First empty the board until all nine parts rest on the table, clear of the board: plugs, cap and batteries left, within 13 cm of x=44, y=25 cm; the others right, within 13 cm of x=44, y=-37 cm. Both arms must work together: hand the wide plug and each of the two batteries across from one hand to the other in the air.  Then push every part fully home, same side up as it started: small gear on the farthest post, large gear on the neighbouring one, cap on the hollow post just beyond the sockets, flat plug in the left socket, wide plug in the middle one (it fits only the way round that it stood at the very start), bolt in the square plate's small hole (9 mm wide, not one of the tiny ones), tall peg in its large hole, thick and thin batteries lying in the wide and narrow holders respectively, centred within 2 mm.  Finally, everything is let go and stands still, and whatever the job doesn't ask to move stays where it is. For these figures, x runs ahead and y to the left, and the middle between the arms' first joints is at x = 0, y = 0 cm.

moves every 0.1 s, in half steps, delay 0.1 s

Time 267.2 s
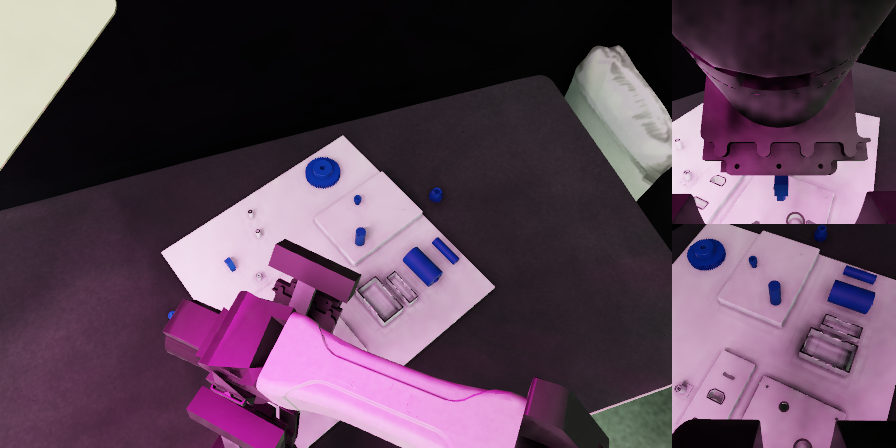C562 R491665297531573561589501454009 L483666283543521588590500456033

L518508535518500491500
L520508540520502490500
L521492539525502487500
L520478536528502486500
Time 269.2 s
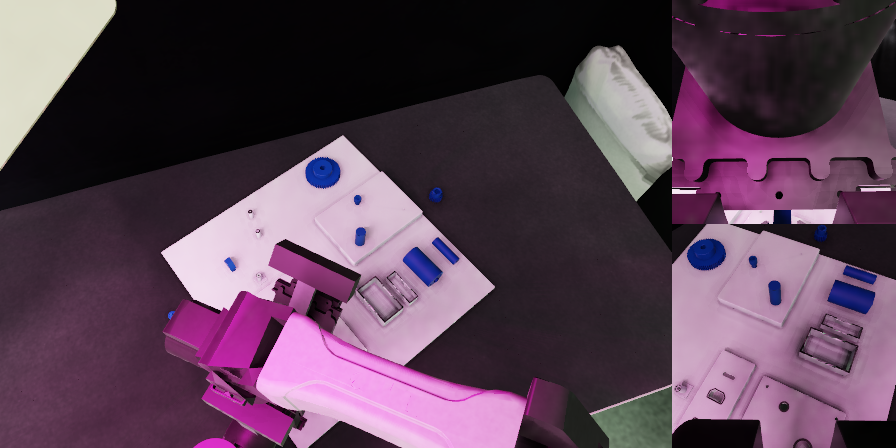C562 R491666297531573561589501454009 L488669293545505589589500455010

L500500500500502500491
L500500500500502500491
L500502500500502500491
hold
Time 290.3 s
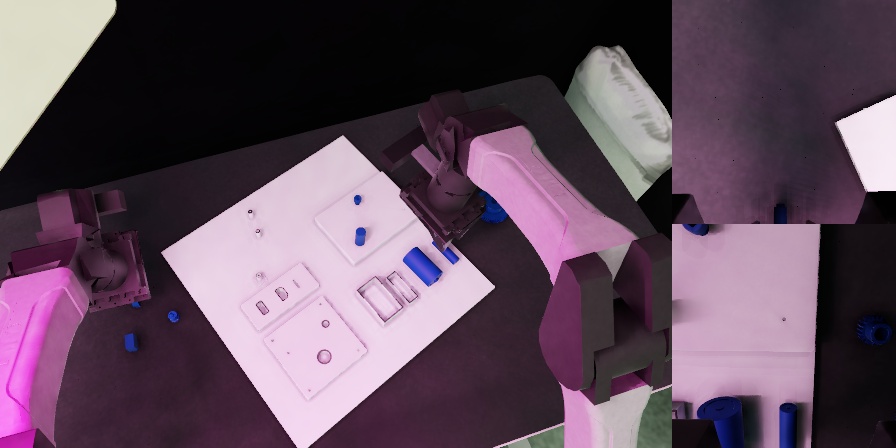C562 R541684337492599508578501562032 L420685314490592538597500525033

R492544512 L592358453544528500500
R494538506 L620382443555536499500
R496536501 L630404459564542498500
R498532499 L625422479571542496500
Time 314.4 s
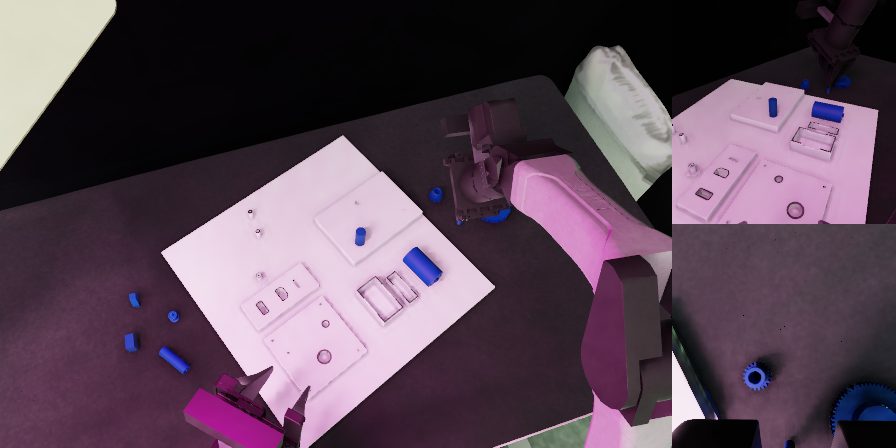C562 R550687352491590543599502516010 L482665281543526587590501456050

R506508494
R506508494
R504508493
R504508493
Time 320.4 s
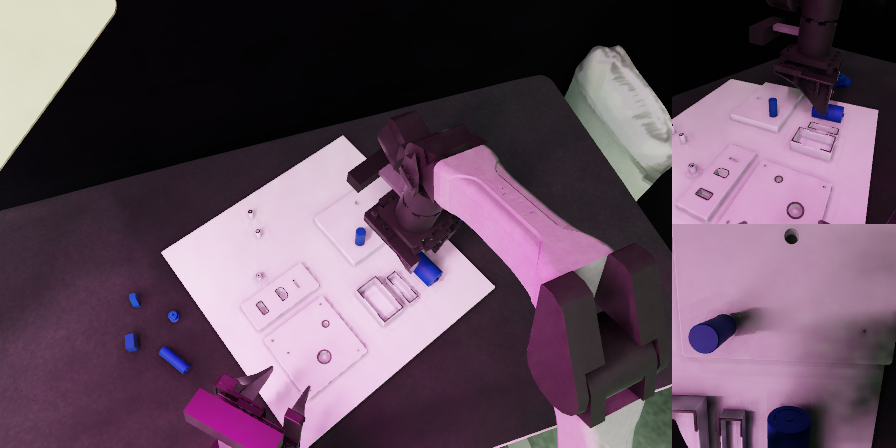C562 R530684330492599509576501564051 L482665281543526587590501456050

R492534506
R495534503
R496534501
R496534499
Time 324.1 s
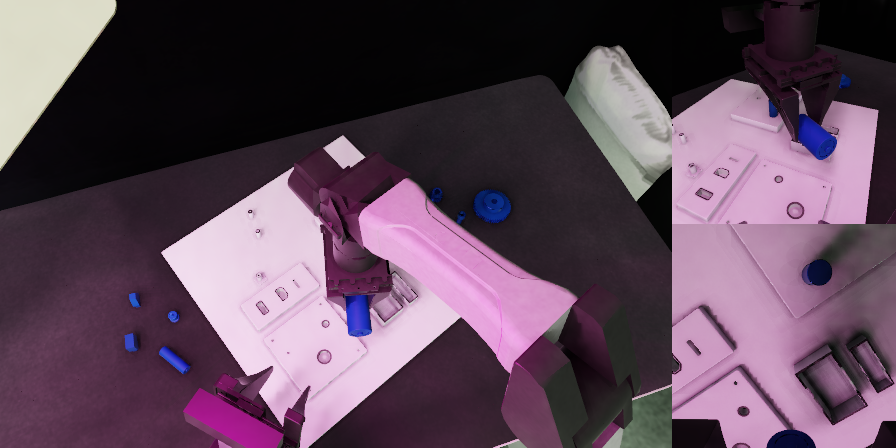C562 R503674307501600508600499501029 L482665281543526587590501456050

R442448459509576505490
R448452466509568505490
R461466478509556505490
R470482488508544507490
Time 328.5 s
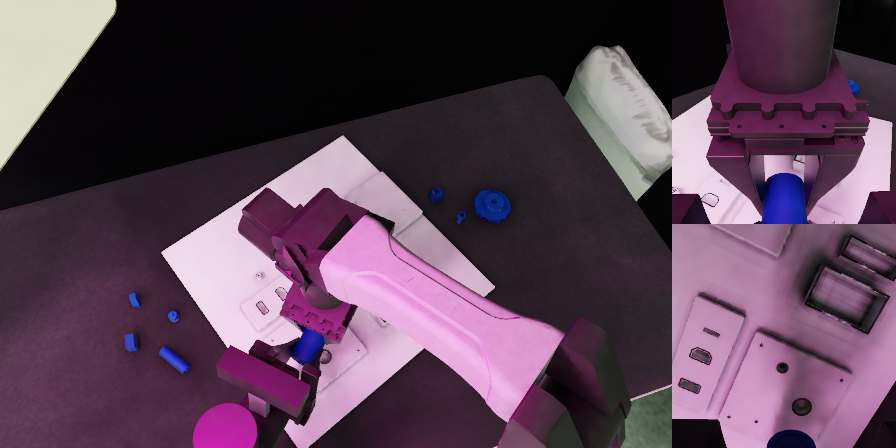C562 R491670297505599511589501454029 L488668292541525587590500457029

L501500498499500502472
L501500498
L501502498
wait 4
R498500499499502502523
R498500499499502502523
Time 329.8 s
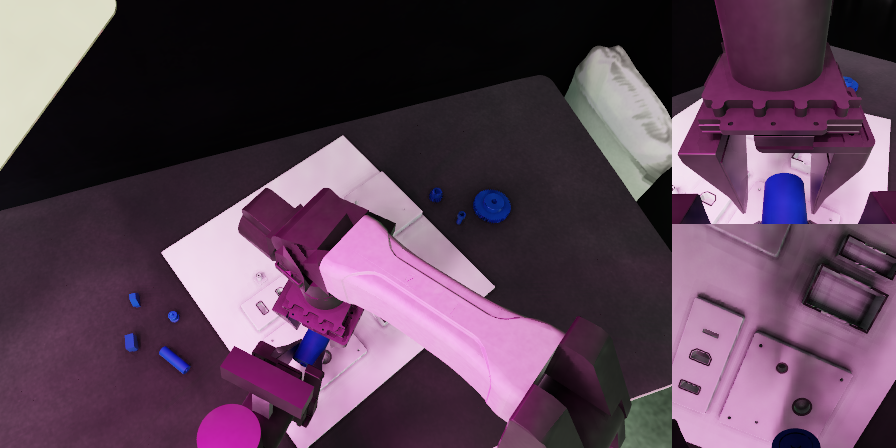C562 R491670297505599511588501453051 L489669292542526587590500457029

L495496503
L499496502
L500496500
L499496502
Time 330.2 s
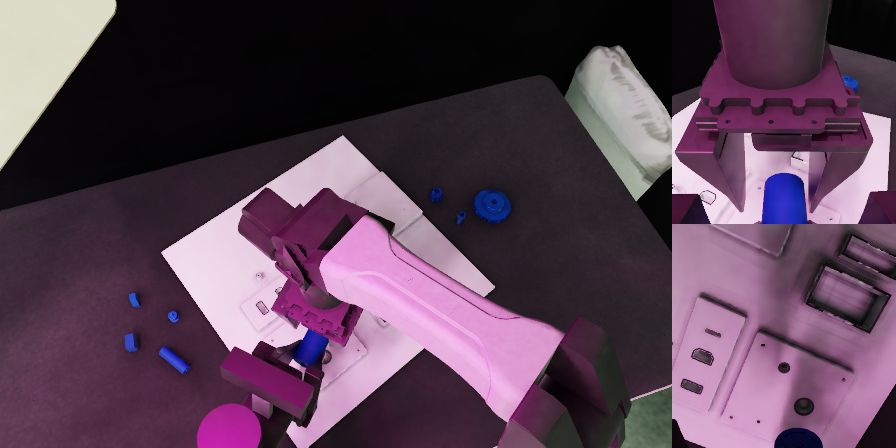C562 R491670297504599511589501453051 L489669292542527587590500457029

R503480497 L499496502
R503458497 L499496502
R503414499506500506500
R503382499510500514500
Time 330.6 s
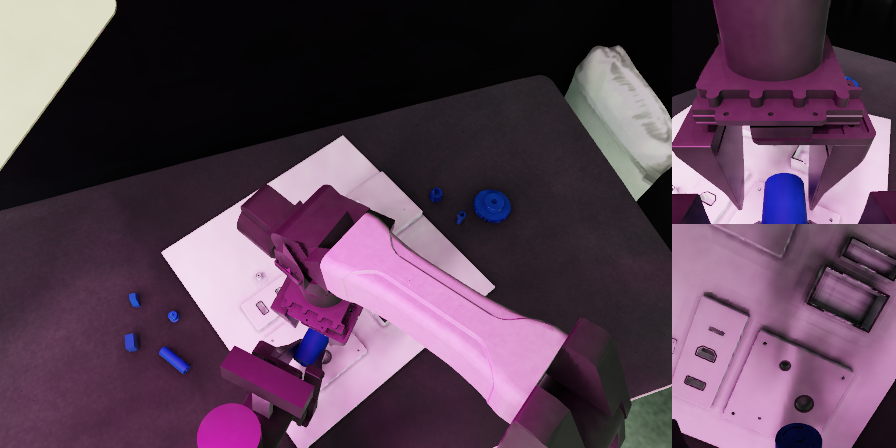C562 R491667298503599512589503454051 L489669292542526587590500457029

R520402517518482516500 L484502497503490499490
R537422534525466519500 L469506492503480499490
R555470563527446509500 L438512484503460499490
R559514587525434500500 L413520475501442498490
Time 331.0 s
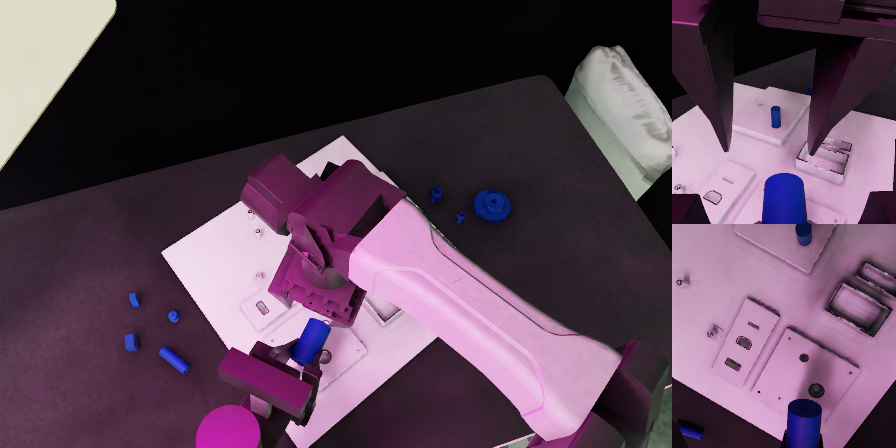C562 R491654301492598520592515464051 L487668292538526589592501461029

R553546600522424491500 L392528470501426498490
R549562601520418485500 L377530470501414496490
R543566592518420483500 L372532466504410495490
R540570587516422482500 L367532464506406496490
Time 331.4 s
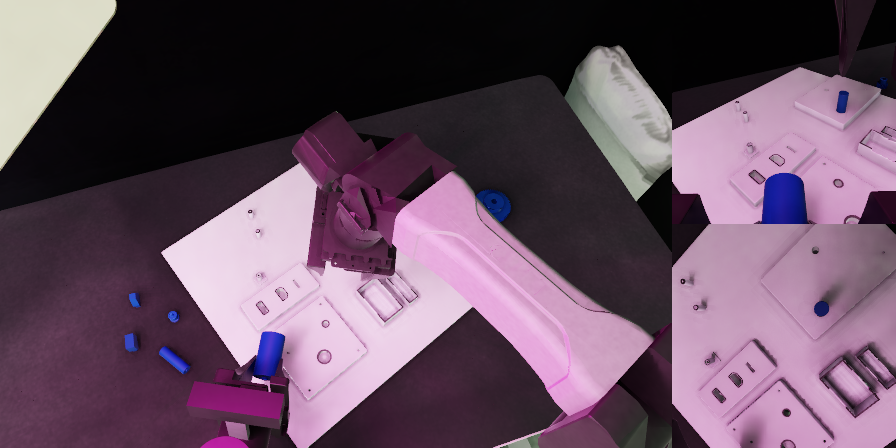C562 R501659318486595528599514501051 L470673287501527596600503498029

R538564576514430484500 L365530461506406496490
R535558571513434485500 L368532460508406496490
R532552561513444487500 L373536458505410497490
R528550554510450489500 L379538453503414497490
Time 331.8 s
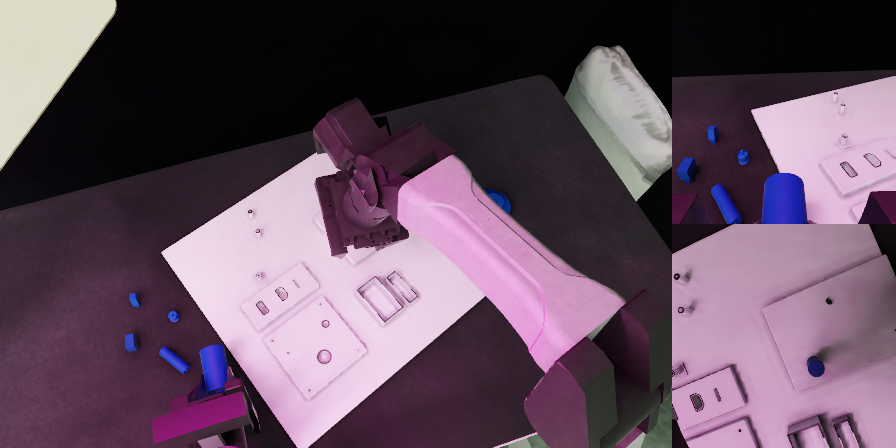C562 R506666328483594530594506533051 L453677283461525589592503540029

R524546542508460490500 L387532454503420499490
R520544536505468491500 L396528457504428499490
R514542522503478492500 L415528465502438501490
R511542512499488496500 L427530467502446501490
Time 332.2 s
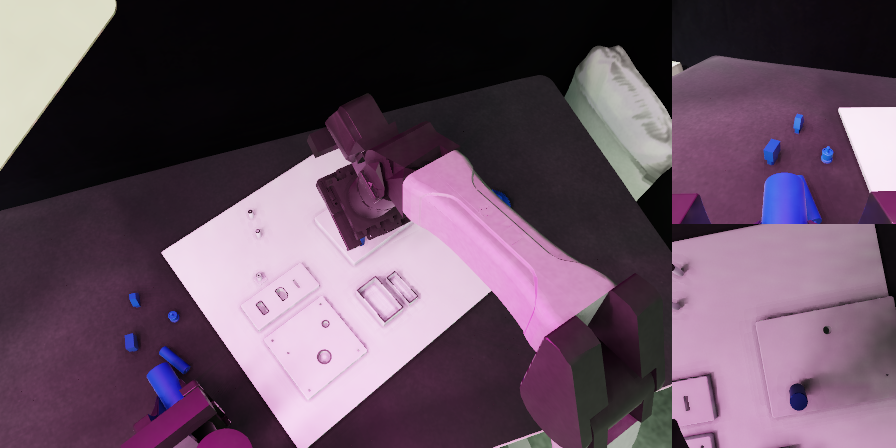C562 R509670334481593531587502549051 L438680279432524570572501569029

R509534505497494497500 L446534473500460500490
R508528503 L461538477500470500490
R508522503 L477538480500482500490
R508520503 L488534485500488500490
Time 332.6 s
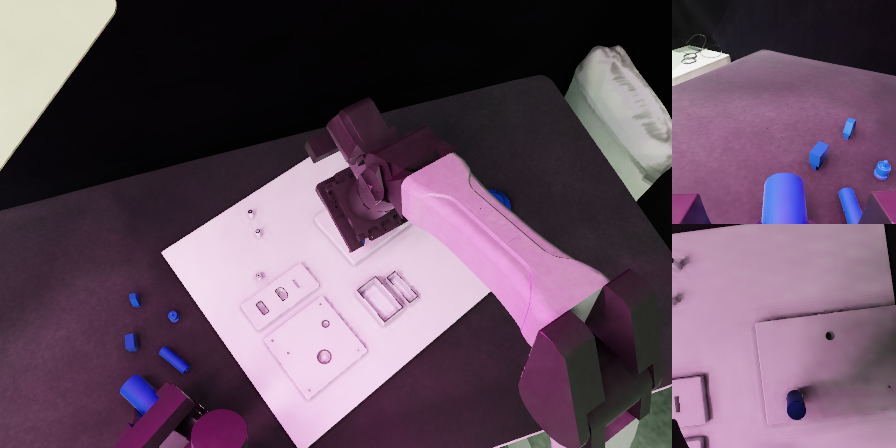C562 R509672335480593531586501551051 L431685276422525558560502580029

R508520501 L492524491503492499490
R509522499 L494520494504494499490
R509520499 L493512496504494499490
R507514498 L493510496504496499490
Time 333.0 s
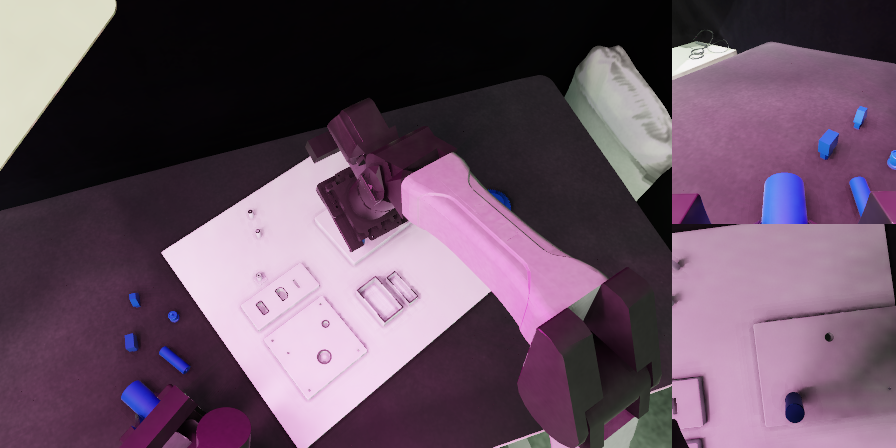C562 R509674335481593530586501551051 L431687276421525557559503581029

R503506499 L494506494504496499490
L494506494504496499490
L494508492
L494510492
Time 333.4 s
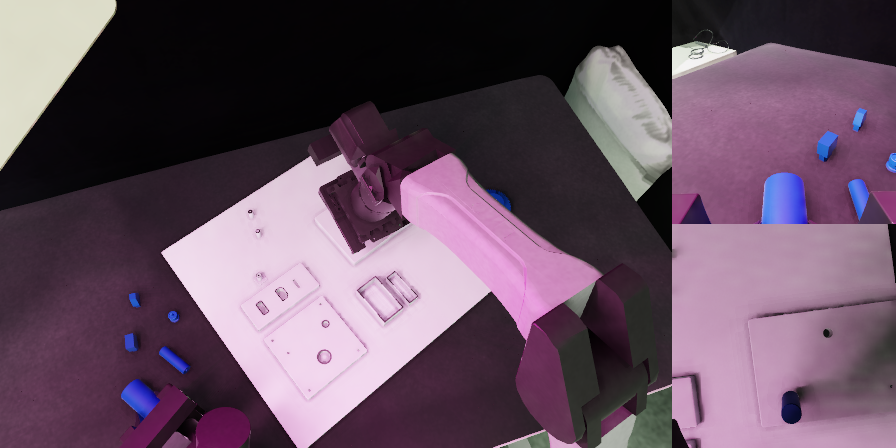C562 R510675335482594529586501551051 L431687276421524557559501581029

L495510490
L495508490
L496504492
L497504495
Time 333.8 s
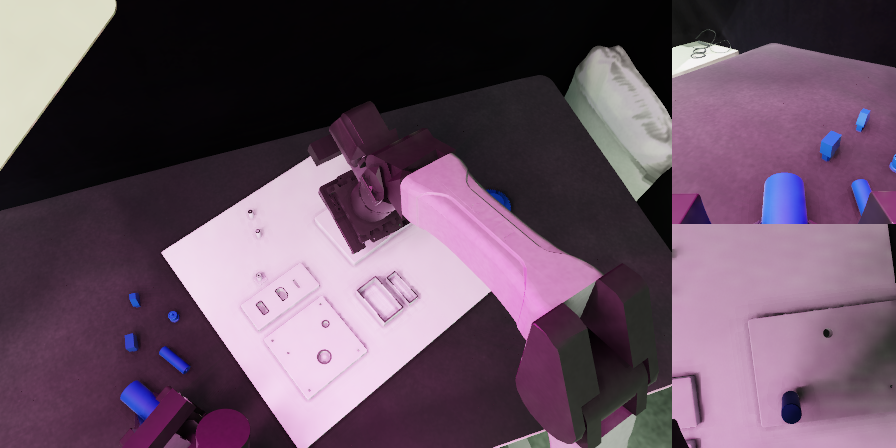C562 R510675335482594529586501551051 L431688276421524556558500582029

L499504496
L499504496
L499504497
L501504498
L501504498
L501504498
L501504498
L501504498
L501504498
L501504498
R500498500500500500484 L501500498497500501525
R500498500500500500484 L501496498497500501525
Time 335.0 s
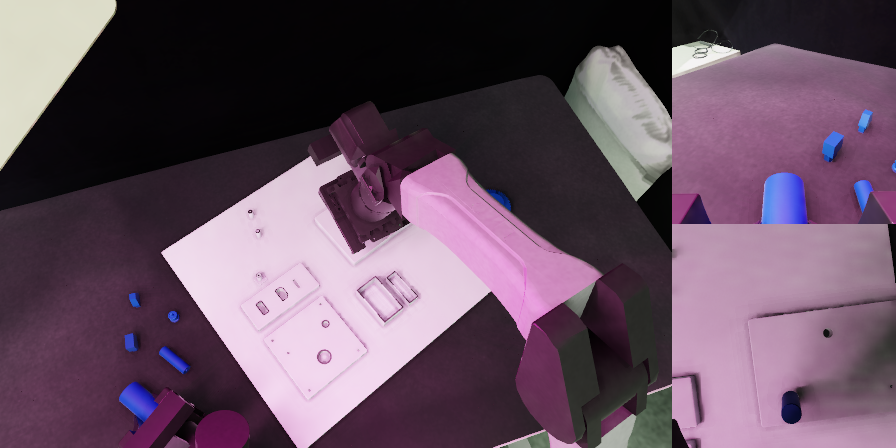C562 R510675335482594529586501551046 L430688275420523556557500582029

R494510513500500500494 L501494498497500501524
R487522525500500500508 L500492500500500500505
R482534534 L501466503
R479544537 L503442505
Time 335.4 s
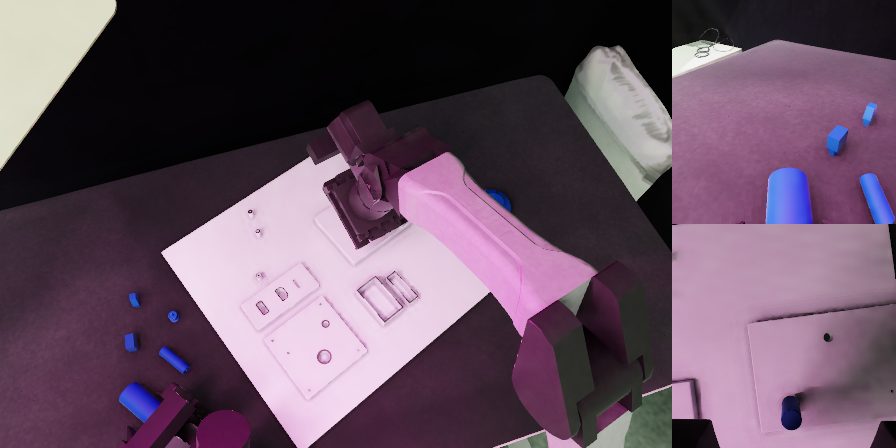C562 R509676336482594529586501551033 L430689274420525555557504582053

R486540529 L503398509507500498500
R488530523 L504366514507500498500
R491512520506500502500 L508374534487514487500
R492504518508500503500 L509404543466530480500
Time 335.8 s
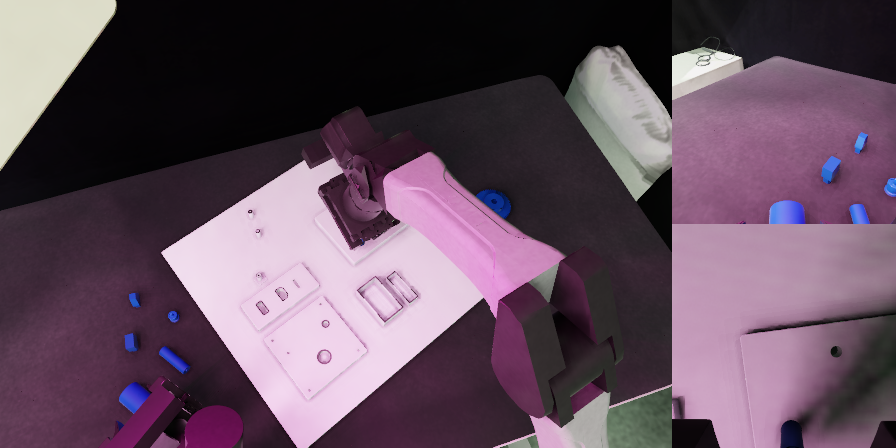C562 R507682339483595527586501551033 L430671277421524556558498582053

R494504513 L513474551440548471500
R496506511 L521530549425562466500
R497506509 L534564549418570462500
R499506508 L544572553419574458500
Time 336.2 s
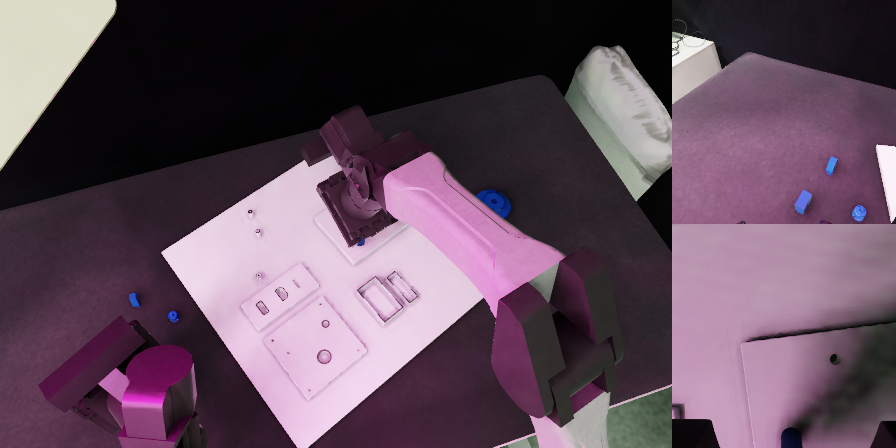C562 R507682340482594529586501551033 L428666287436549559571509570053

R500506506 L548560552428572457500
R501506503 L548542552439568456500
R500508500 L544530544448562459500
R501508498 L540524537453556463500
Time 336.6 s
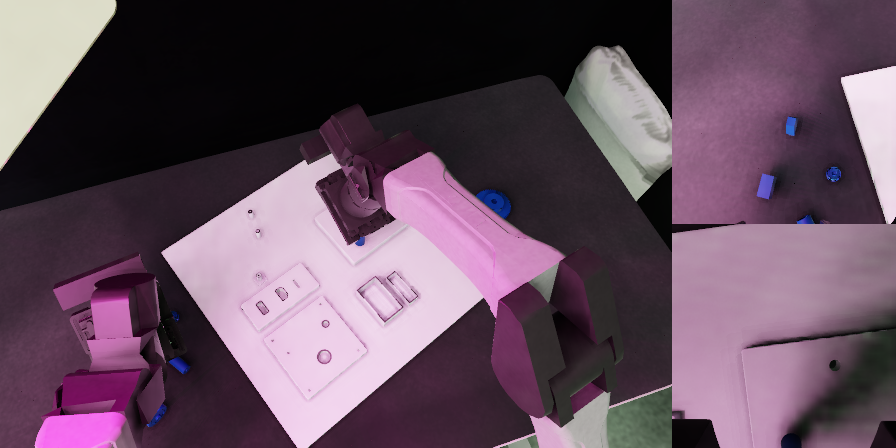C562 R506682341481593530586501551033 L431676297465579550589512543053

R501506498 L538520525458550467500
R503506499 L534518520463544471500
R503504499 L527512513472536478500
L522510510477530482500
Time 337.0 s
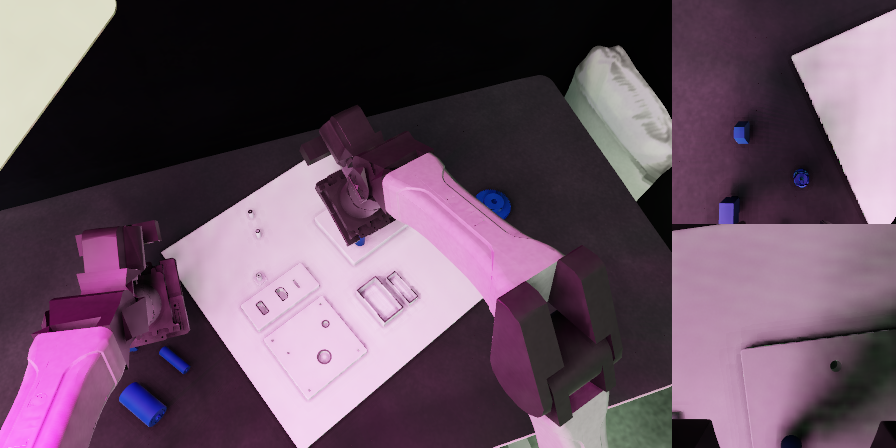C562 R506683340481594530586501551033 L433680302483590539597507525053

L517506506485522487500
L513502506495514490500
L507496504500510494500
L505490510506506496500
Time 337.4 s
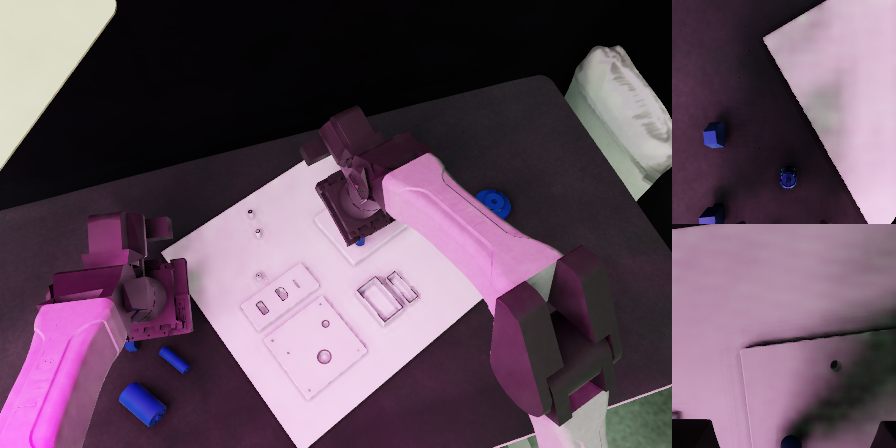C562 R506683340481594530586501551033 L435683301492595531599503516053

L503488511505504497500
L504488512505504497500
L503488511505504497500
L502488513507504498500
L502488513507504498500
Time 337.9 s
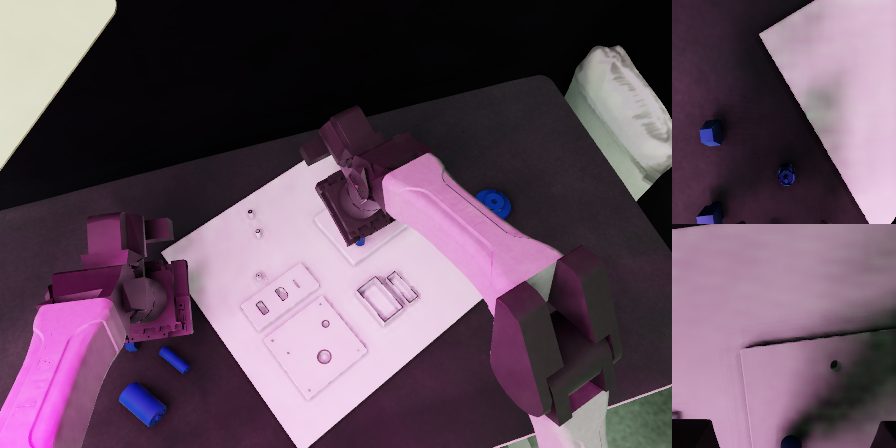C562 R506683340481594530586501551033 L435684301493595530599503515053

L500488513506502500500
L500488513506502500500
L498490512
L499492510
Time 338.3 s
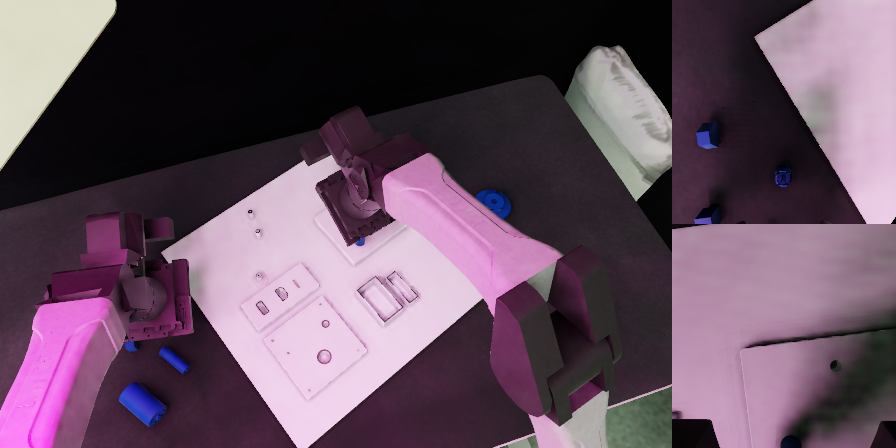C562 R506683340481594530586501551033 L435683302494595531599502514053

L499494508
L500494506
L499494504
L499494504
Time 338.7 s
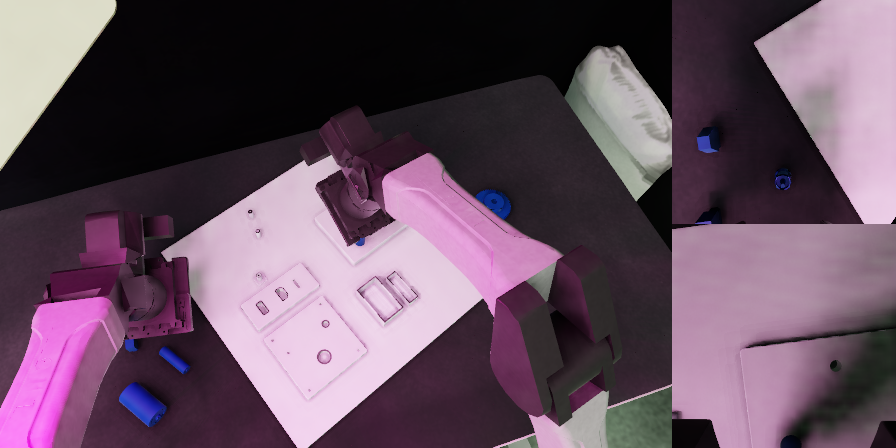C562 R506683340481594530586501551033 L435683302494594532599502514053

L499496502
L500496500
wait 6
R500500500500500500467
R500500500500500500467
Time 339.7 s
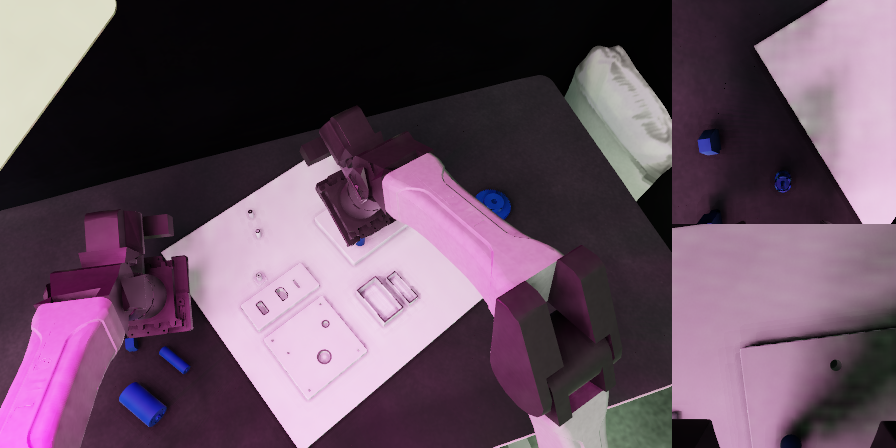C562 R506683340482594530586501551021 L435683303494594533599502514053

R500500500500500500480
R500500500500500500488
R500500500500500500488
R500500500500500500488
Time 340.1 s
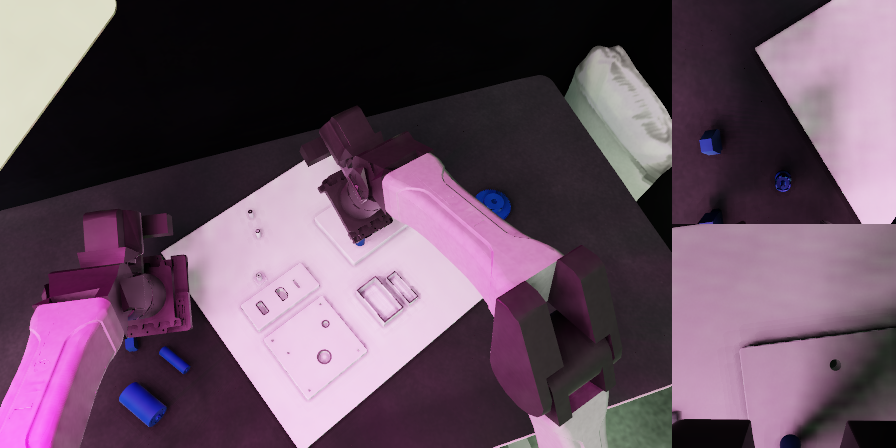C562 R507683340482594530586501551013 L435682303494594533599502514053

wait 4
R500476500
R500452500
R511410499500502500490
R524376497499506502490
R577406492499518502490
R629452486500530500490
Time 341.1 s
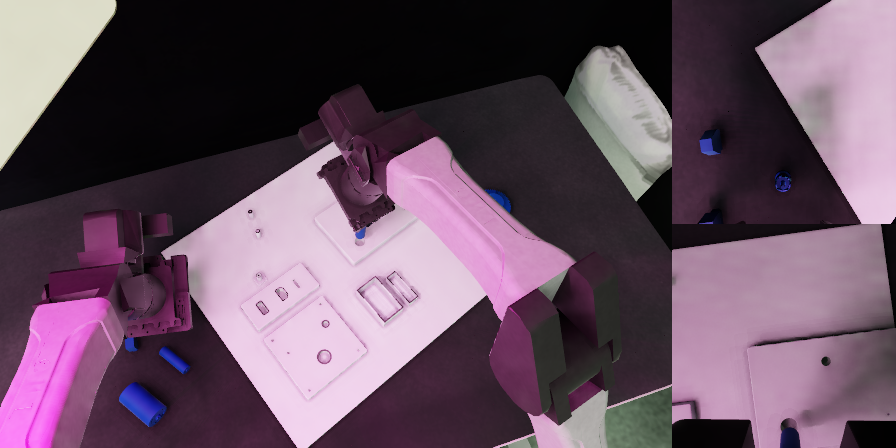C562 R508670342481593531587501550013 L435682303494594533599502514053

R668498476496540499490
R671510487504544501490
R645504508515542507490
R624498520523538508490
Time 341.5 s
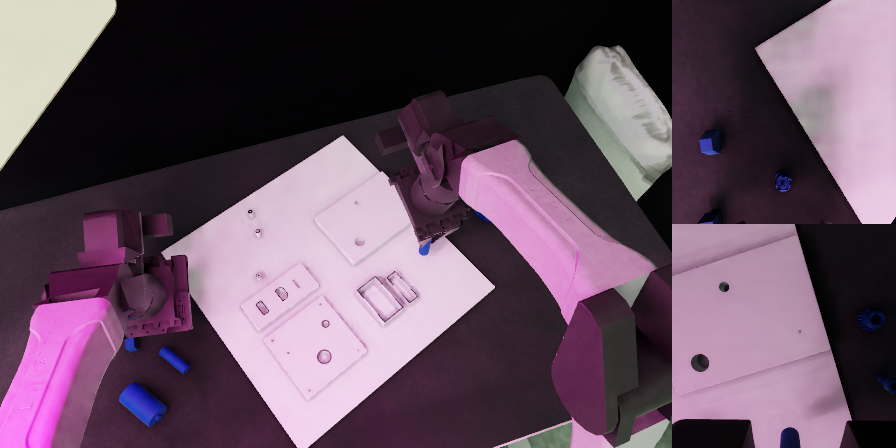C562 R538677333493597523595500530013 L435682303494594533599502514053

R604492529525532508490
R595490530525530506490
R583490530523524506490
R574490525523522506490
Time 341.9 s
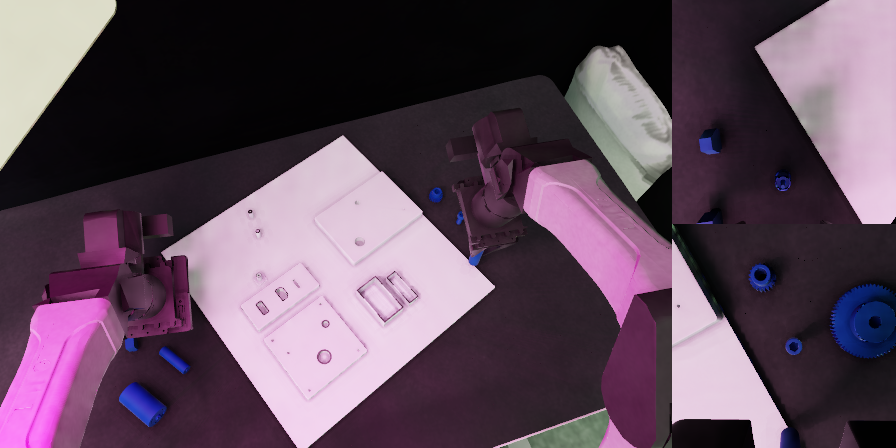C562 R556682333497597525599500513013 L435682303494594533599502514053

R551492525522516503490
R534494524522510503490
R514490528520504503490
R508496526518502502490
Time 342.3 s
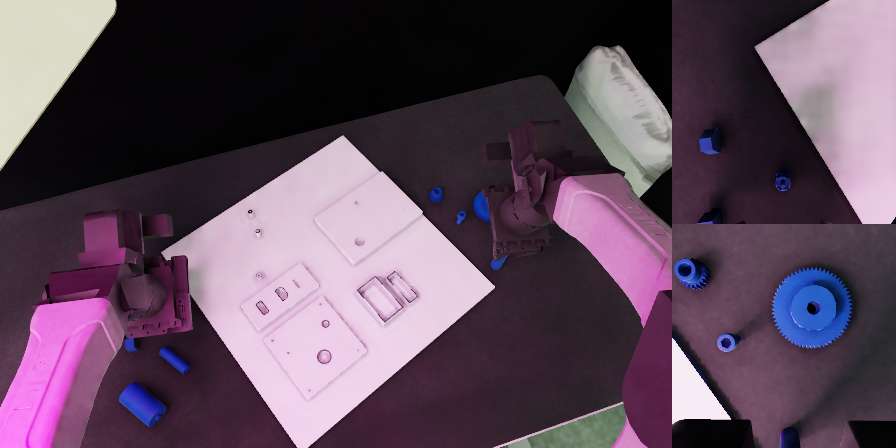C562 R562685332497596528600501506013 L435682303494594533599502514053

R508500528516502501490
R508504528515502501490
R508504528515502501490
R508504528515502501490
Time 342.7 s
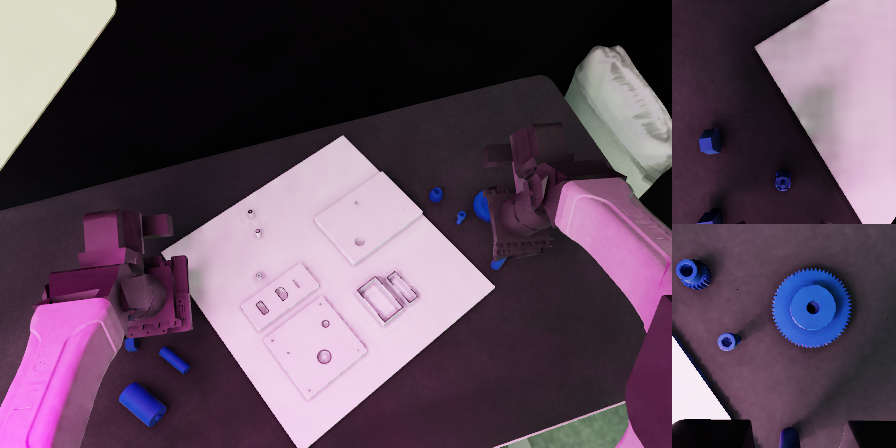C562 R562685332497596529600501506013 L435682303494594533599502514053

R508504528515502501490
R508504528513502500490
R508504528512502502490
R508504528512502502490
R508504528512502502490
R508502528513502500490
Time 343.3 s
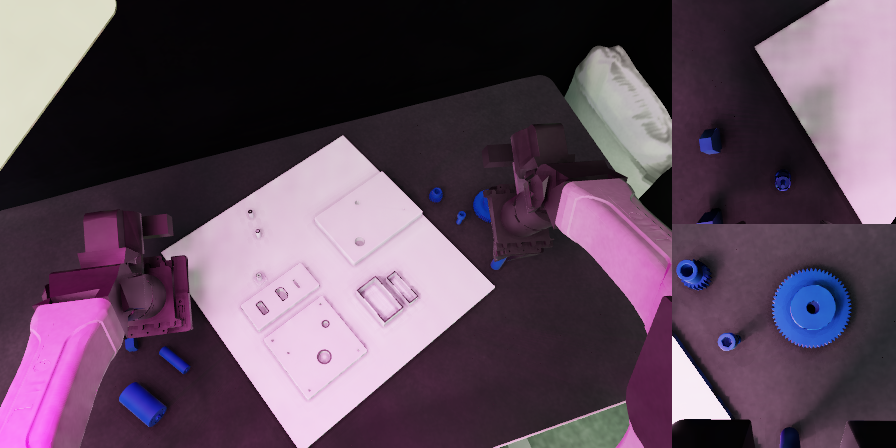C562 R562685332497595530600501506013 L435682303494594533599502514053

R508504528513502500490
R508504528513502500490
R508504528513502500490
R508504528513502500490
R508504528513502500490
R508500528513502500524
R508496528513502500524
R508494528513502500523
R508492522510502501500
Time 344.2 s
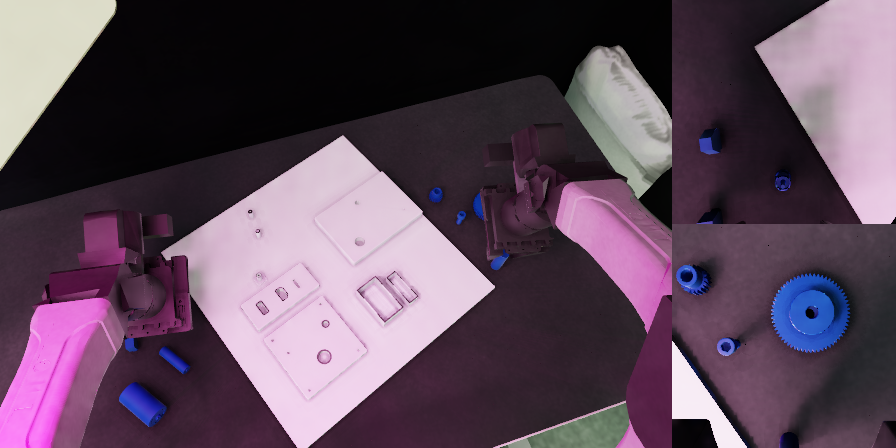C562 R563685333497595531600501506036 L435682303494594533599502514053

R507472517508502501500
R506450515508502501500
R482444534508496501500
R459440554508490501500
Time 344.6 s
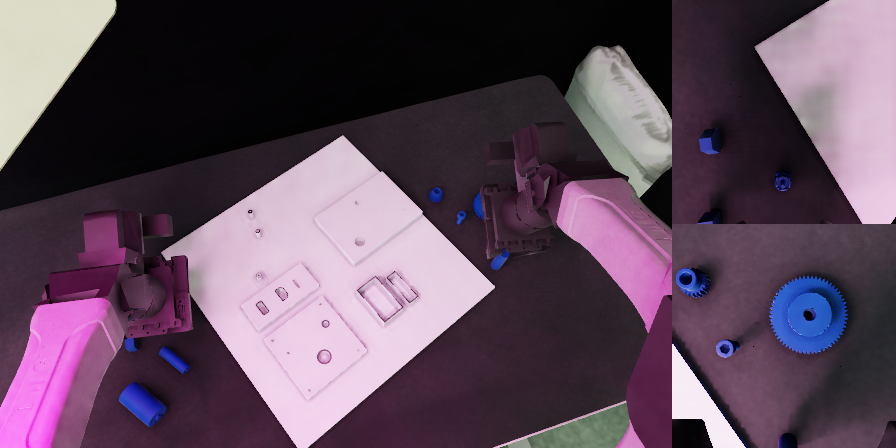C562 R563683334497595531600501506037 L435682303494594533599502514053

R444458566508486501500
R436486559504484501500
R446508537498486499500
R460514527498490499500
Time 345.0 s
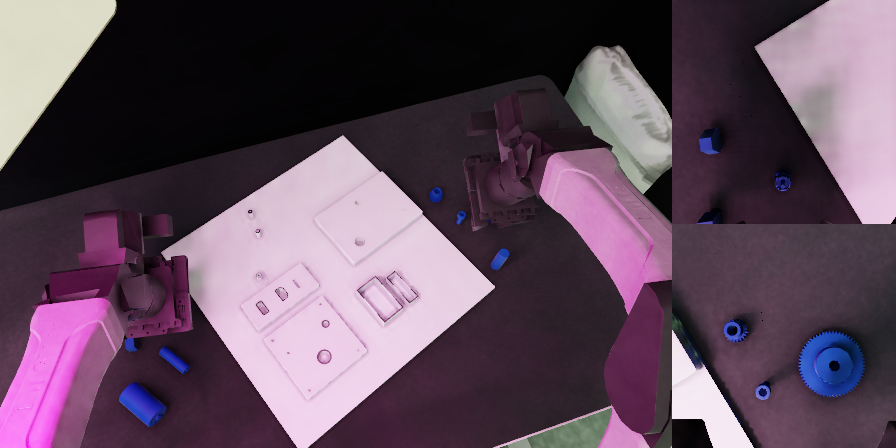C562 R555679343495594535599501512037 L435682303494594533599502514053

R477506520502494501500
R488498517
R492490516508498503500
R492488516508498503500
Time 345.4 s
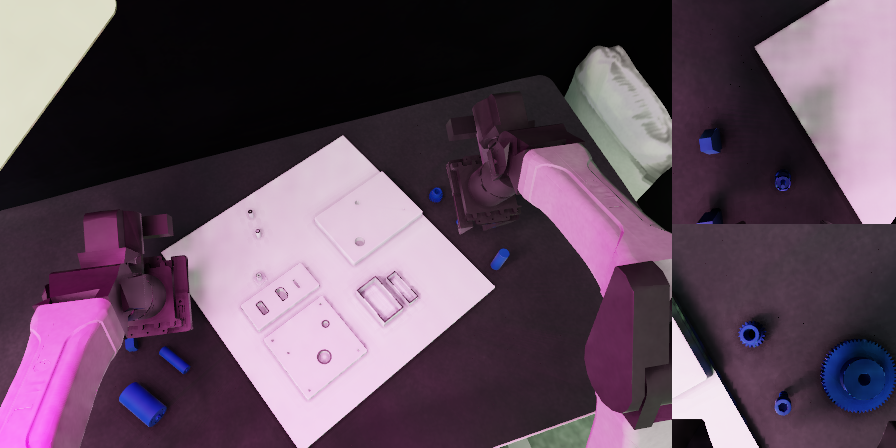C562 R552683344494595531599501515037 L435682303494594533599502514053

R492488516508498503500
R492488516508498503500
R492488516508498503500
R492488516508498503500
R494488517508498501500
R495488515506500500500
R496490513
R495492509
R497496503
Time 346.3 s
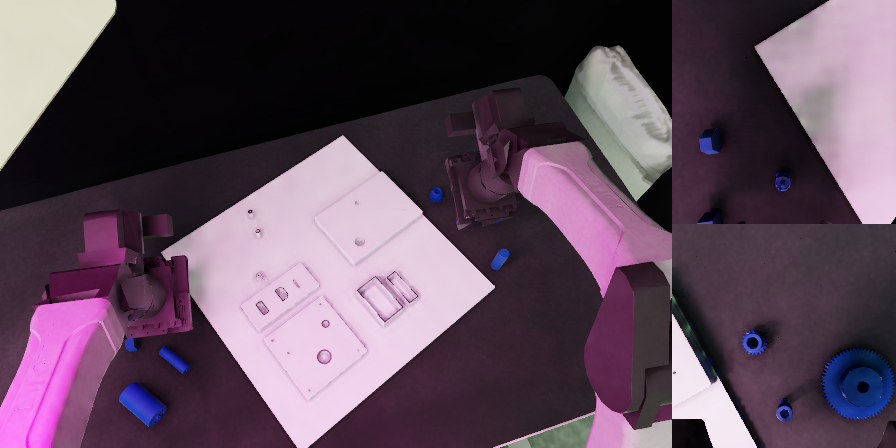C562 R551681346494594534599501516037 L435682303494594533599502514053

R501502498
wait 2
R498508512500500500494
R494516523500500500494
R492524531
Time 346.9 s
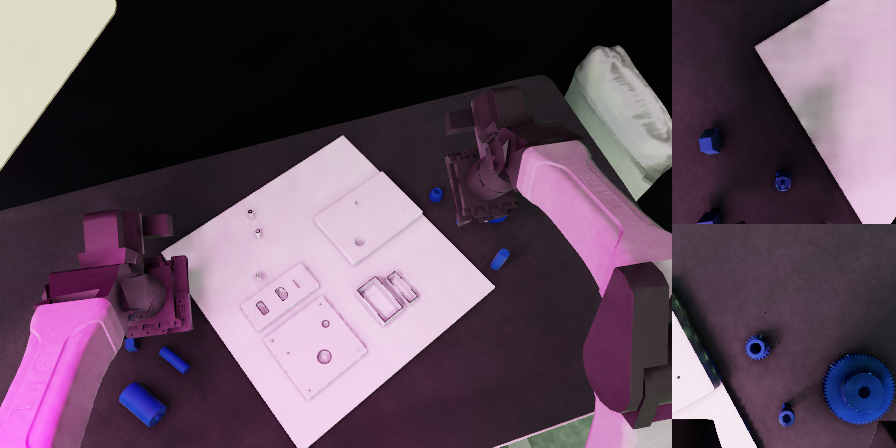C562 R551681347494594535599501516030 L435682303494594533599502514053

R490528528
R492526516
R495522509
R498512506
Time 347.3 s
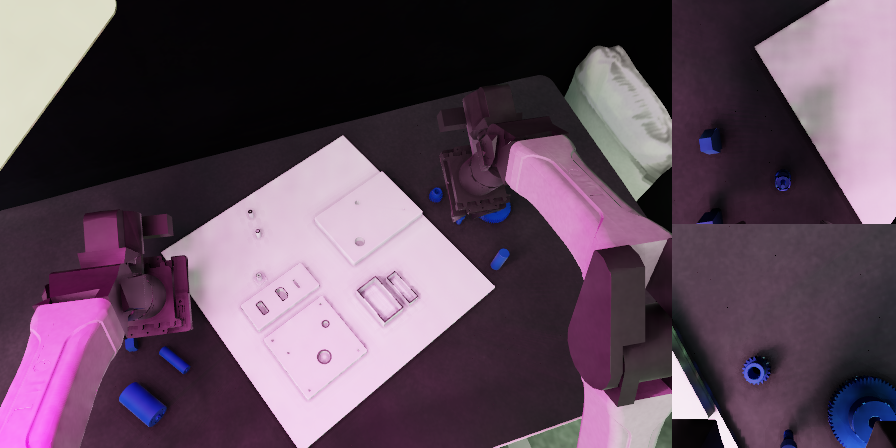C562 R550686351494594534599501516031 L435682303494594533599502514053

R499508504
R500508500
R501510498
R501510496
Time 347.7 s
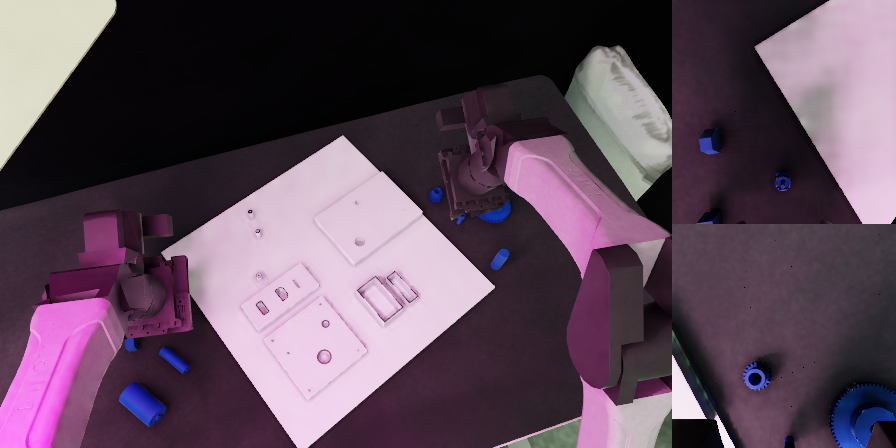C562 R550686352493593535599501516031 L435682303494594533599502514053

R501510496
R502510494
R502510494
R501508492
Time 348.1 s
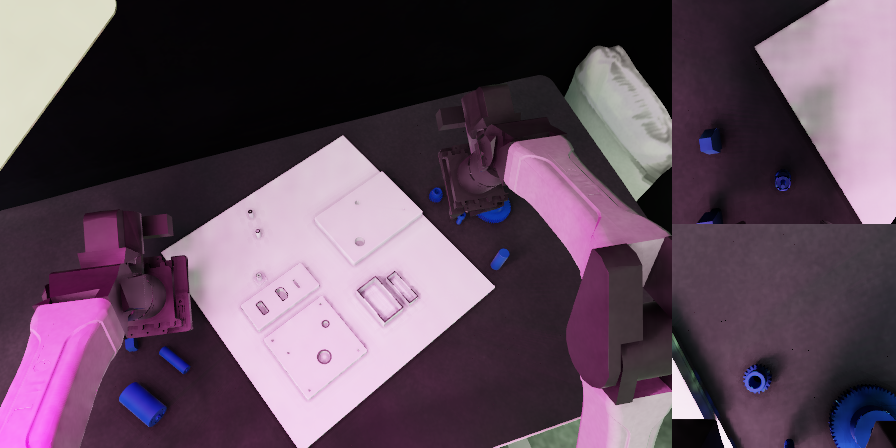C562 R550686352493593536599501516031 L435682303494594533599502514053

R500506494
R501502496
hold
hold
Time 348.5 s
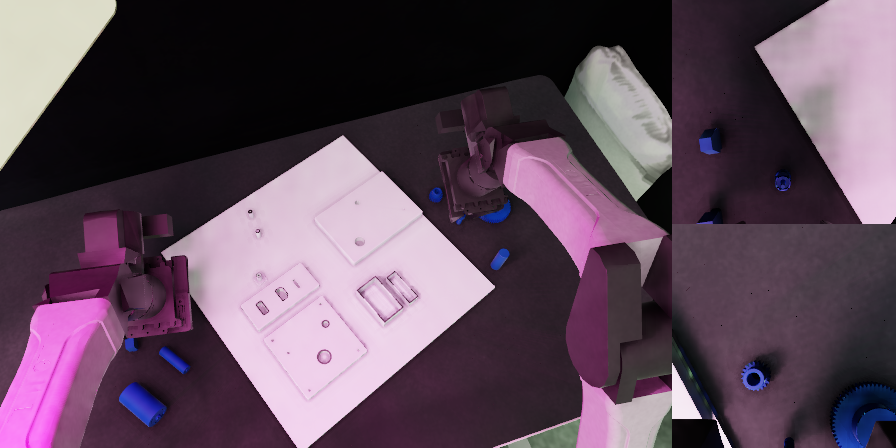C562 R550687352494594535599501516031 L435682303494594533599502514053

hold
R501498498500500500470 L500500500500500500478
R501498498500500500470 L500500500500500500478
R500498500500500500484 L500500500500500500490
R501498498500500500492 L500500500500500500510
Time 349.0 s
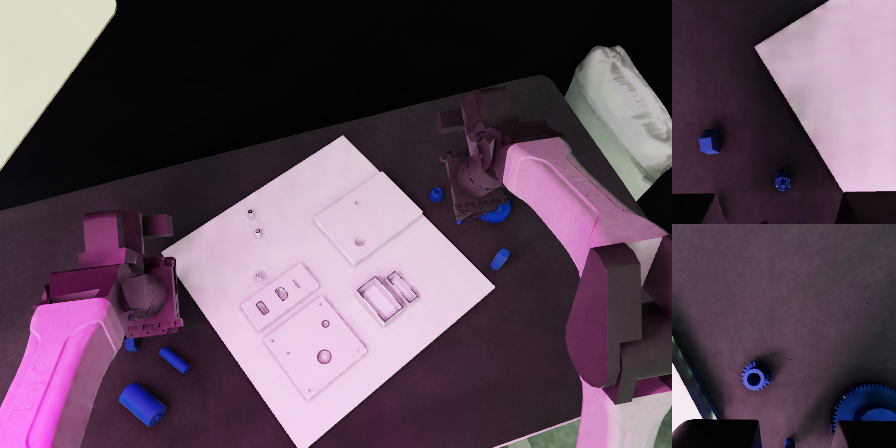C562 R550687352494594535599501516009 L435682303494594533599502514034

R501498498500500500492
R501498498500500500492
hold
hold
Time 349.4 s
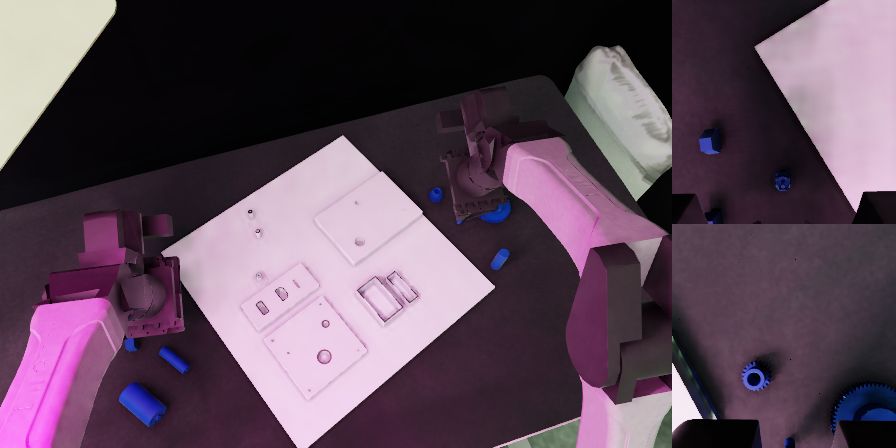C562 R550687352494594535599501516009 L435682303494594533599502514031

hold
L497508514
L496518526
L492526535
L492534542
R499476497 L493534534
R497450497 L493528527
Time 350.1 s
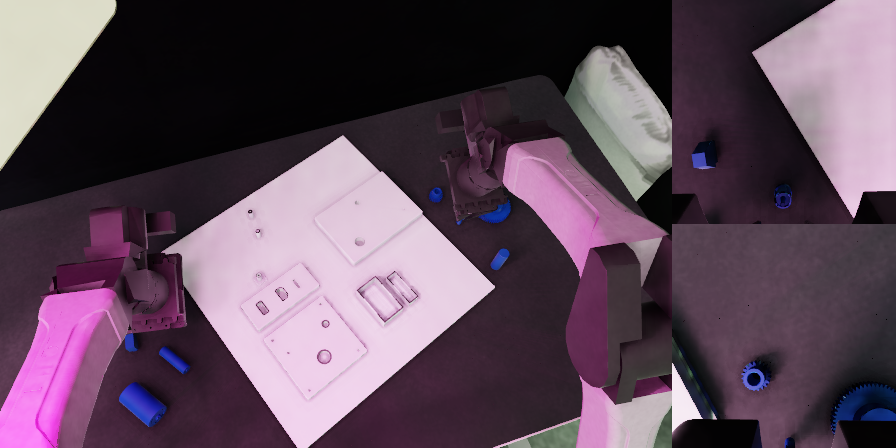C562 R550687352494594535599501516009 L435687305494595531599502513031

R462436468500488500492 L494514525
R424424443502476501492 L494508523506498500500
R386426418504462501492 L495506521
R365434400505454504492 L494508519
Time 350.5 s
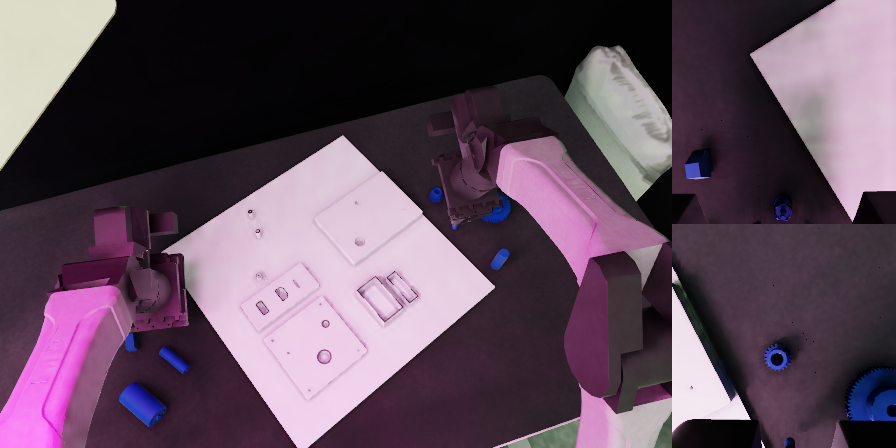C562 R541681344492594532597500525009 L435687306494595531599502513031

R365450394503454503492 L494508519
R372462396503454503492 L494508517
R381466403503456503492 L494506517
R385464409503458505492 L496500513
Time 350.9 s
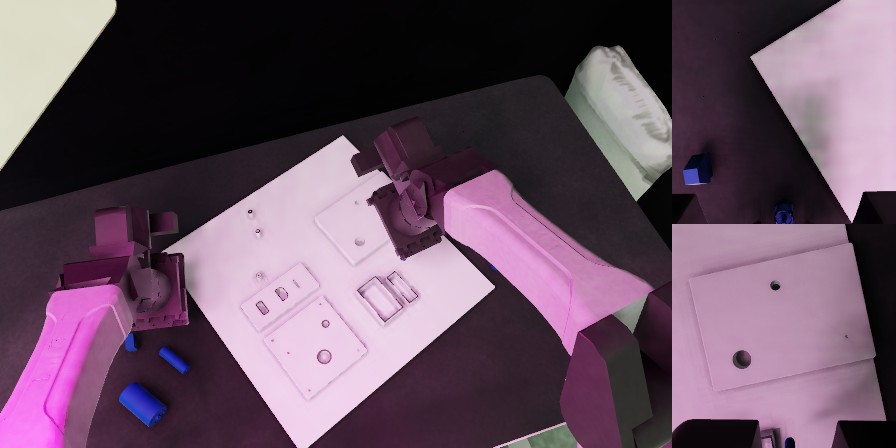C562 R518677326485595528587500549009 L434689307494595532599502514031

R394464418504462506492 L499496510
R403464425504466506492 L500496506
R415472432503470505492
R424478439503474505492
